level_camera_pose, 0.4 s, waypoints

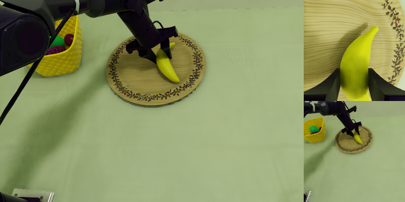R -25 468 462, 34 94 7, 94 -34 0, 38. Camera 511, -10 83 55, 99 11 0
R494617365534594507594466500038

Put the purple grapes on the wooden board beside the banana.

R494619365535594507594465499056
